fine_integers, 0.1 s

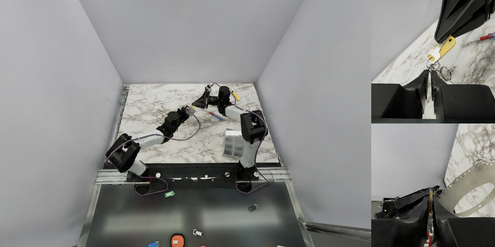R 403 -13 208, 19 98 -7, 16 -10 -98, 3. L 368 46 192, 86 -49 -13, -49 -74 -45, 4. Camera -169 50 952, 50 -1 -87, -1 -100 0
40276,-1329,20830,-16505,163,-2853,322,36819,4630,19232,20528,-11143,20549,368

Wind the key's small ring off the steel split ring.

40160,-1317,20829,-16471,-16,-2691,0,36838,4669,19126,19881,-11065,20139,0
